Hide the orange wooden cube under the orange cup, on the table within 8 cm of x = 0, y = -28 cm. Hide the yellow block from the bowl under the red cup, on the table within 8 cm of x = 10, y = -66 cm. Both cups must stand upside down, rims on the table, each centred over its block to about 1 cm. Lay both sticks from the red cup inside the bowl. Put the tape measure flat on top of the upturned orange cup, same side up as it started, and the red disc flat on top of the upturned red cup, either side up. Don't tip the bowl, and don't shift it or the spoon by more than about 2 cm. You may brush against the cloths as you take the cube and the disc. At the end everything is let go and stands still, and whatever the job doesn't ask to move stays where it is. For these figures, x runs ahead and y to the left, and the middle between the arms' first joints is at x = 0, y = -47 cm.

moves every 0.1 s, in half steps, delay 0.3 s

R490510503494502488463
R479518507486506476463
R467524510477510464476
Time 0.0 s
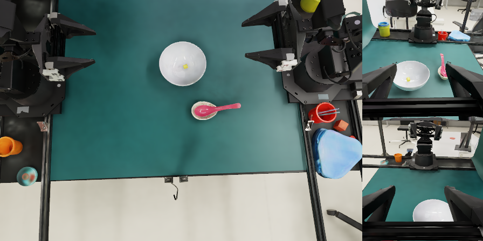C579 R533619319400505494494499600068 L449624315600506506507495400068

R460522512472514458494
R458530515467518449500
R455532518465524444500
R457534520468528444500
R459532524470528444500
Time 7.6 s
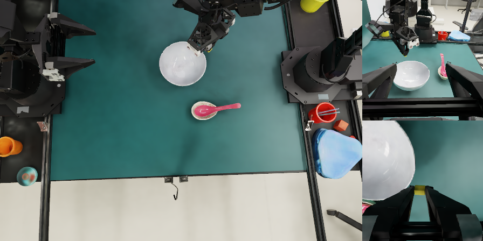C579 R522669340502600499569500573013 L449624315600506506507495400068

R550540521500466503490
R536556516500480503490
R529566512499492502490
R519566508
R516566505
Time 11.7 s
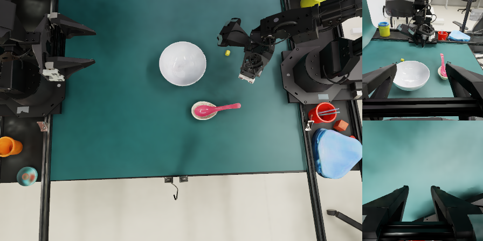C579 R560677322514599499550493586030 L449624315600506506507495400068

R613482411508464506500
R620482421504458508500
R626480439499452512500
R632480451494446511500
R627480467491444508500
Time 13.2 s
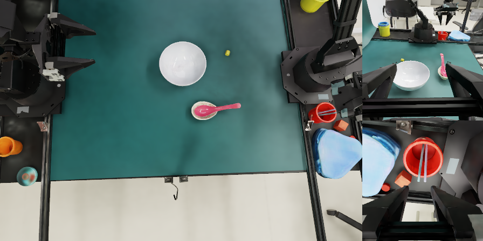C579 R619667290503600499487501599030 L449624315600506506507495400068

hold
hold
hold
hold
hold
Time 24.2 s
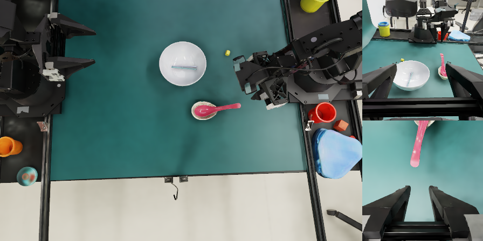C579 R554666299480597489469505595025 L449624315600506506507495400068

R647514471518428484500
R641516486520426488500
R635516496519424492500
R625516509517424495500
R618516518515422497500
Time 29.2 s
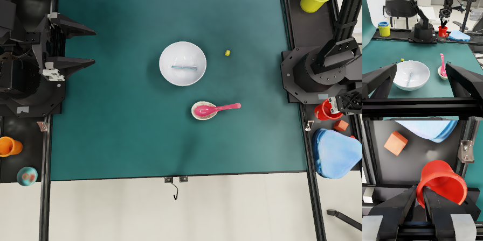C579 R620671291501600501400501494006 L449624315600506506507495400068

R402470431468560503495
R384474434462564506495
R372474440461564510495
R359474453460560515495
R354472462462556519495
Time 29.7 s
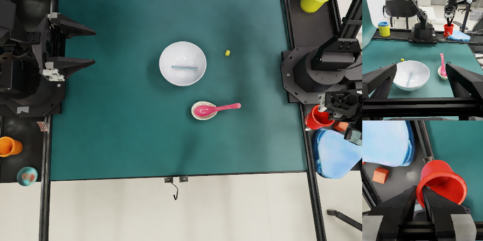C579 R605664280498599484405503531006 L449624315600506506507495400068

R348470477463554524495
R347468487463552527495
R348466503465548531495
R348466516469544534495
R351464531470542538495
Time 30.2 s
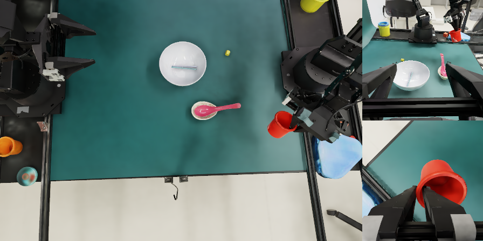C579 R574660273474590465428506569006 L449624315600506506507495400068

R354464541474542540495
R361462554476540544495
R367460563477538548495
R375456575479536552495
R381452584481534556495
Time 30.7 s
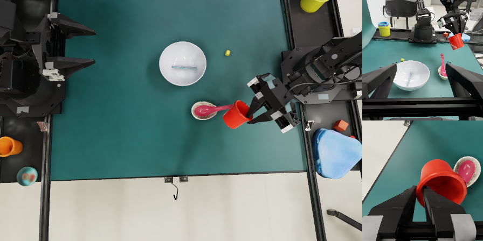C579 R540654279440570462453508588006 L449624315600506506507495400068

R394450590485532562495 L526502505501498496500
R406446594487532566495 L554504509502498491500
R429446591490528571495 L590502517505494481500
R446444592492526575495 L614494523507494472500
R470448581495522572495 L624492526508492463500
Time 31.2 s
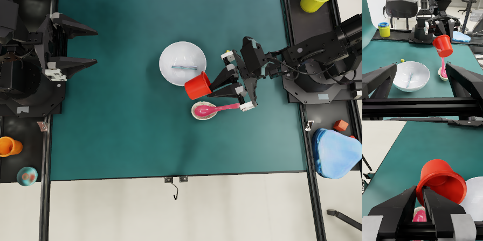C579 R513646297410535475476506597006 L452625316600505507507495400068

R486452570495518568495 L626492527509492459500
R501462551498514557495 L607490525509492459500
R511466541499510550495 L588492521510492462500
R510474523501506531495 L550490514507494475500
R506478512499504517495 L519486505503498487500
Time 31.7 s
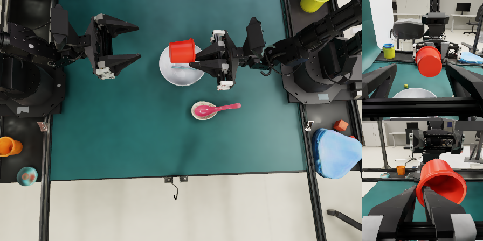C579 R503637315401485492491503600006 L477627321598485512512498401068

R502484501499500507495 L504484501502500494500
R501484498499500507495 L500484500
R501484498 L499484502
R500482500 L500484500
R500486497 L499486502
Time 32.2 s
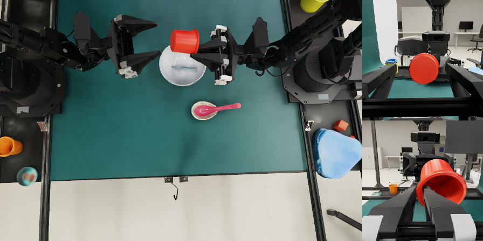C579 R504636319405470495495502600006 L486628324595473514515499401068

R501488498 L497490500
R501490498 L498490499
R501492498 L498492499
R500494500 L498496499
R500496500
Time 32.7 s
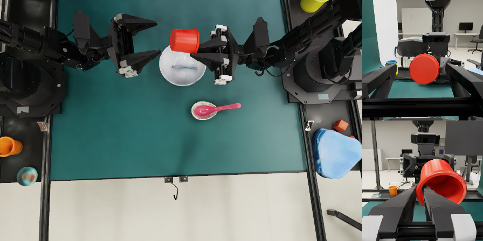C579 R504635319405469496495502600006 L486627324595472514515500401068

hold
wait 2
L516506500
L532510502500504503500
L546518503499506504500
L552524505499506504500
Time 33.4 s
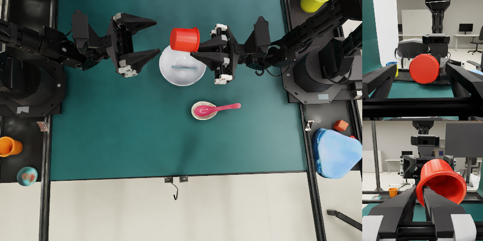C579 R504634319405468496495502600006 L486626324595471514515500401068

L549526505
L545526505
L536520503
L530518503
L518512504
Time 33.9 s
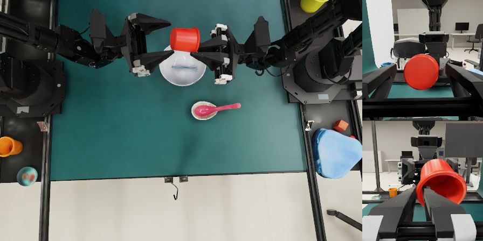C579 R504633319405468496495502600006 L495628324595472511512501401068

L509508502
L504506501
L504506501
L503504502
L502504501
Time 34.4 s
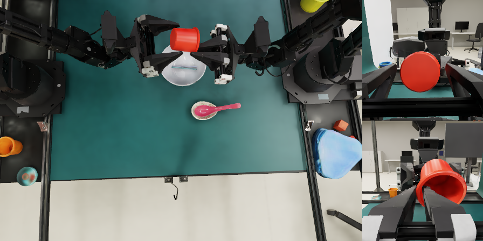C579 R504633319405468496495502600006 L499630324596472511511501401068

L500504500
L502504501
hold
hold
hold
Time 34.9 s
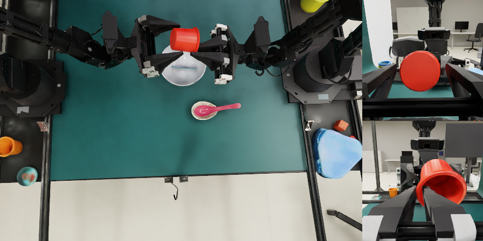C579 R504633319405468496495502600006 L500631324596473511511501401068

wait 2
L500502500499500502467
L500500500499500502467
L498500499500500500479
L498500499500500500482
L498500499500500500482
L500498500500500500482
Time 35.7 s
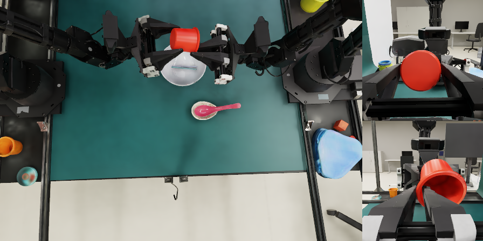C579 R504633319405468496495502600006 L500631325596473511511500401054

L500498500
L498500499
hold
hold
hold
R501500498500500500533
R501500498500500500533
R500502500501500498524
R500502500501500498506
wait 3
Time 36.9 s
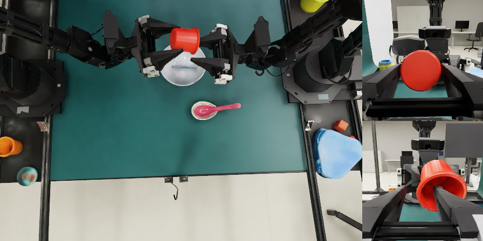C579 R504633319405468496495502600037 L500631325596473511511500401054

R513506503
R526510503
R548514504
R562520505498500499500
R567528499496496489500
R565532492495492481500
R552542472492486468500
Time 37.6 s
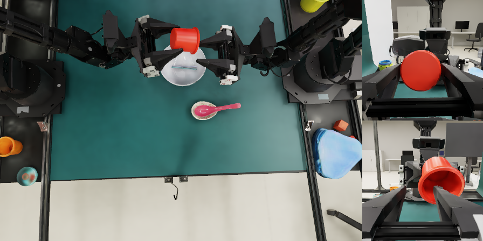C579 R509635319405468495494502600037 L500631325596473511511500401054

R540554458489484456500
R531566435487476442500 L509504505501498506490
R526574419486472430500 L519510508499498512490
R535578413489472426500 L540522516499496524490
R549580409492472423500 L557526527497494533490
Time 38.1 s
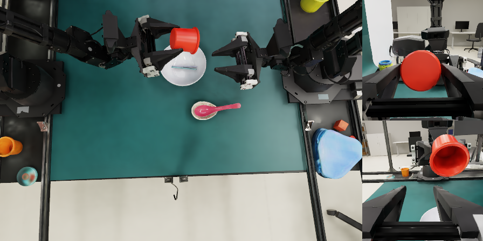C579 R520642314402487488487509599037 L500631325596474511511500401054

R566574409498474422500 L575540541495492549490
R578572414504476424500 L586550549492492562490
R598564420508476428500 L582560554490492571490
R612558425513476429500 L575566554489492575490
R620544434516478434500 L559562551489492575490
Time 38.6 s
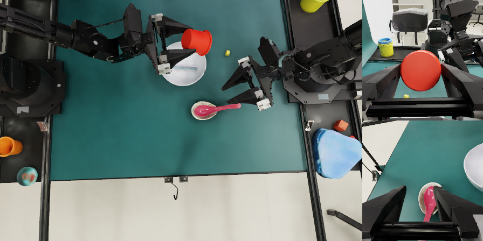C579 R531659295414539468477527594037 L510638329599500514514500401054

R585528460513486457500 L534538534492494549490
R589524468523482464500 L528532532492494549490
R609520471528480461500 L525532533489496553490
R640518464533472457500 L521534534488496561490
R649510475537466466500 L514526531488496554490
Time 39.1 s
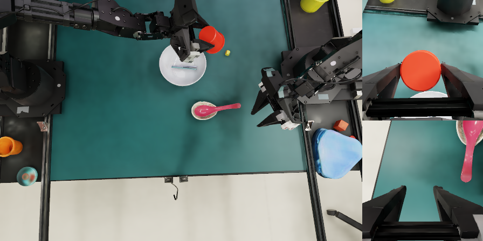C579 R555670281447576462477531592037 L521650337585549516518500402054

R649504485538464474500 L509520525490496545490
R651500496535460484500 L507506513494498523490
R650498503533456490500 L505498509498498509490
R649498510526448500500 L507490508
R647498516522446504500 L506490505
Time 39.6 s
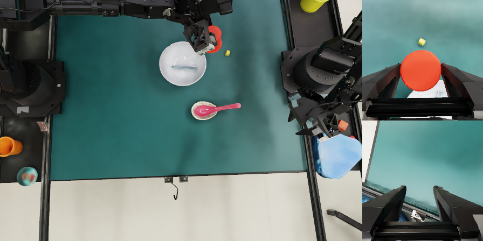C579 R587673277478594474464517592037 L523657342559580512520500402054

R637502523514444508500 L509492505
R626506527510446510500 L509492505
R604506526504454508500 L506492505
R588506523502462507500 L503494502
R549506513501478506500
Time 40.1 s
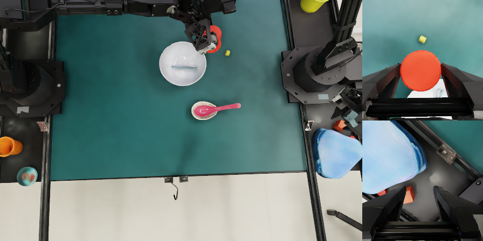C579 R620673281488598481431505572037 L524657343557582512521500402054

R520504503501490506500
R504502495
R501502496
R501502496
R501502496
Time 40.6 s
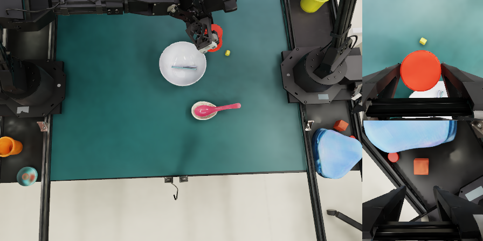C579 R634673285490597480417503556037 L524657343557581512521500402054

hold
hold
hold
hold
hold
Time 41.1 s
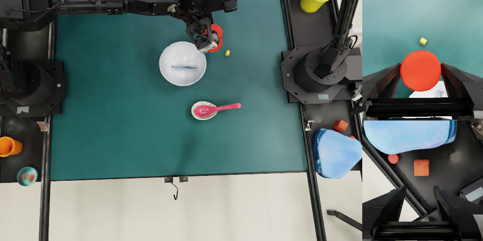C579 R634674284489597480418502557037 L524657343557581512521500402054

R498516499 L513510503
R494532498 L526520505
R488550496 L544536509
R482562496 L555544510
R481560495 L559550508499502502490
R481554498 L559552508
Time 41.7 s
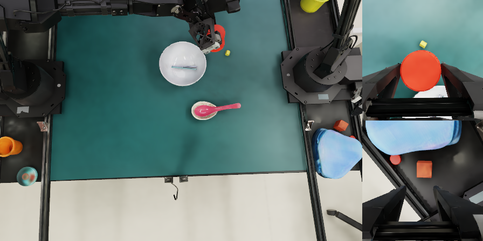C579 R635676283489597479417503555037 L528659344557581512521500402054

R483548499 L545550507
R484542500 L532548505
R486536499 L516540502
R487530500 L507534501
R488520503 L503528500
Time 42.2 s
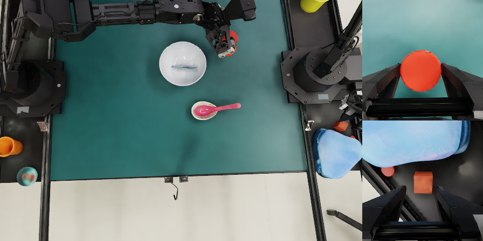C579 R633687281489597479417503556037 L539670346556582511521499402054

R487512507 L498528499
R488506509 L497532498
R488506509 L494534498
R488506509 L497532498
R491504508 L500528500
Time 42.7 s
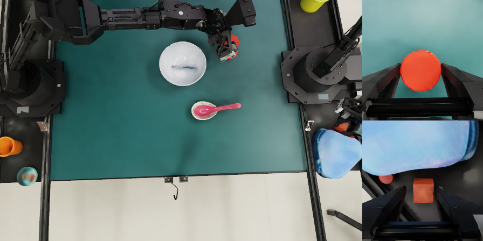C579 R633691280489597479417503555037 L541677346558581511521499402054

R493502505 L498518499
L498508499
L498508499
L498508499
L500506497
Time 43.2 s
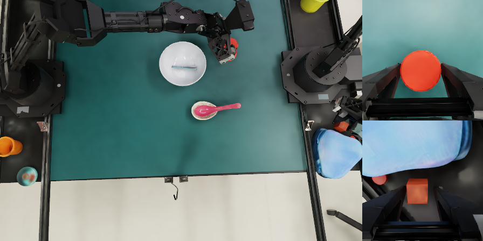C579 R632692281488597480417501556037 L542681347557581511521499402054

L498506499
L498506499
L498506499
R500500500500500500472 L498506499499500502515
R500500500500500500472 L498504499499500502515
R500500500500500500483 L498502499499500502511
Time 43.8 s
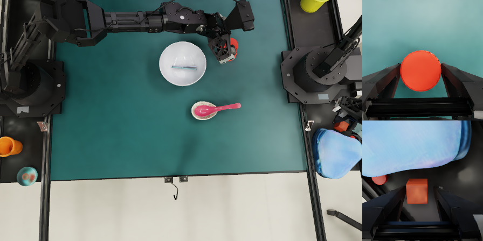C579 R631692281488597480417502556037 L542681347557581511521499402054

R501500498500500500485 L500490500
R500500500500500500485 L502488501
R501500498500500500485 L502490501
L501490498
R503482502 L500476500
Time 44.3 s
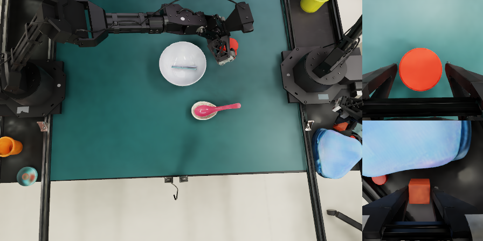C579 R631692281488597480417502556025 L541683346556582511521499402067

R506464505 L497464500
R506442502 L494444498
R510430497501500498490 L491428498
R493428479503508500490 L473424492502500501500
R477430464503516500490 L454430487499498507500
R447444438506530499490 L427442473495498513500
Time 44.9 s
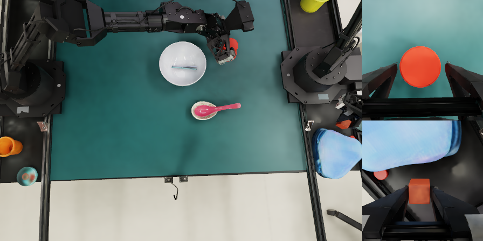C579 R631685282487597481418501557025 L540680346555583510520499402067

R428456421507538498490 L408450461494498518500
R401470410510542497490 L389462441493500522500
R387478407508542496490 L375474425493502525500
R373484416505540497490 L370482413493504525500
R367486424505536497490 L369488408493506525500
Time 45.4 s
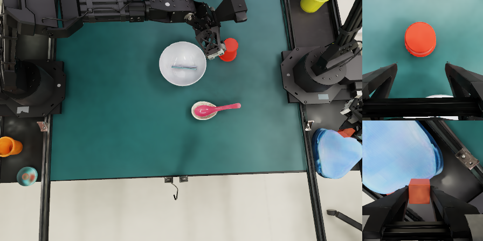C579 R621674272485598488429497570025 L527668342548587509522498402067

R360486439502534497490 L369494405493508525500
R354488449501532496490 L370500403496512525500
R349490463498528496490 L371504402497514523500
R347490472497526498490 L372508400497516523500
R346490486495524496490 L373510403498518522500
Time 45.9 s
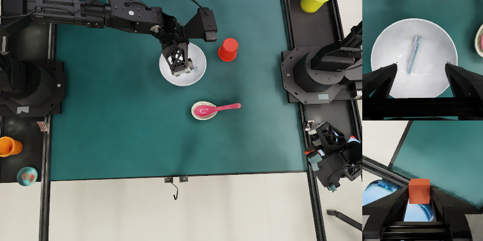C579 R591672257486599499452494587025 L500664324532595502518496402067

R346490496494524498490 L370514403500520523500
R346490509493522499490 L370514406501522521500
R344490518493520502490 L367516407501524521500
R347492530493518502490 L367520411502528520500
R348490539493518502490 L363520416505532519500
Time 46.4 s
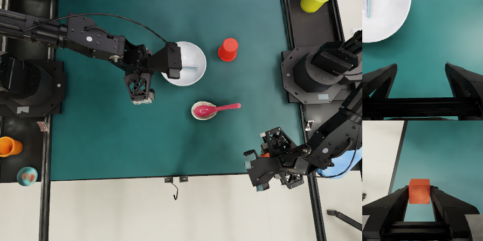C579 R558672255489599502469495595025 L474663303519598497505496400067

R351490551493516505490 L361522422506534518500
R354490556492514507490 L360524426508538516500
R359490567492514507490 L358524432509542515500
R361490574493512509490 L356524438509544515500
R366490583493512509490 L351526447510550513500
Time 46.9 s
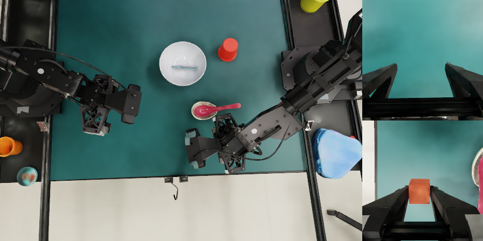C579 R525674265490599501482497598025 L446663283508600495482497402067

R369486590494512511490 L349524453510552510500
R374486597493510512490 L347524462511558509500
R380488604495508513490 L347522469509562507500
R387486609496508515490 L348520480511566506500
R391486613496508515490 L349518489509568505500
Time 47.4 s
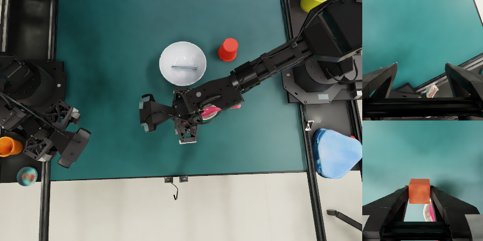C579 R497676284488599500491499600025 L415664268502600496447498415067

R397488602496506515490 L358516500509564502500
R402494593496506515490 L368516506507562501500
R408498565497504513490 L391516513508554499500
R416500543499502512490 L411516517508544499500
R428498517499500512490 L449516516508526499500
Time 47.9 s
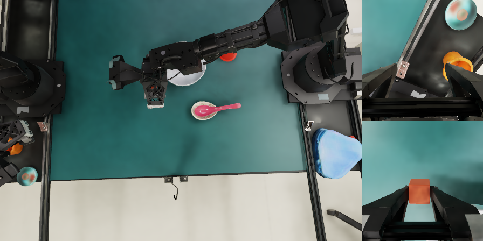C579 R475680309483598499496500600025 L383664262500600495412497452067

R436496501499498512490 L480518515510510497500
R454482494500498510490 L497518513510500497500
R472470493498498509490 L503518512510500497500
R481460492500498510490 L503518512510500497500
R482460494500500510490 L500520513511500499500
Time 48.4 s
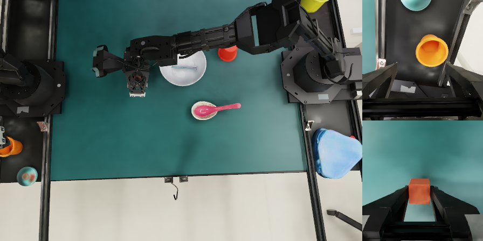C579 R462688318481598500498500600025 L368663262498600494403497475067

R482460494500500510490 L501518511508500499500
R483462492498500509490 L501512508506500499500
R488466493498500509490 L500506503
R491472495499500507490
R494474495
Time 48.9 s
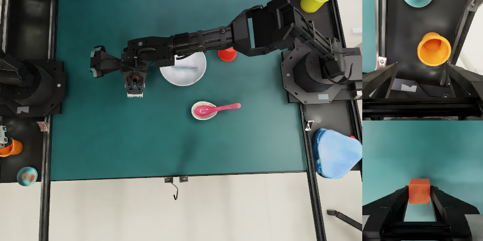C579 R460688318480598500498500600025 L368665264499600497403498475067

R495478496
R497484498
R500492497
hold
hold
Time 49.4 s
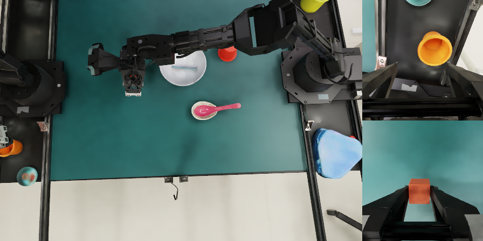C579 R459685318478597499498500600025 L368666264499600499403499475067

R502504497
R503504500
R503504500
R502504501
hold
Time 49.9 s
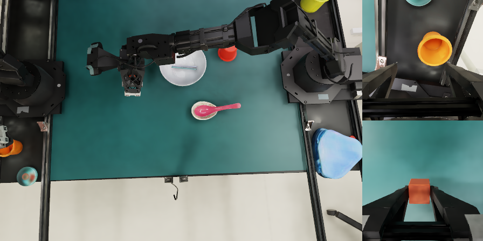C579 R458684317476597499498500600026 L368666264499600498403499475067

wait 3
R502506501 L500508503500500500460
R502510501 L501516506500500500460
R500516503 L502528507500500500472
R499520502 L504534508501500498491
R499528502 L502538507
R502534501 L503540505
R503538502 L502538504
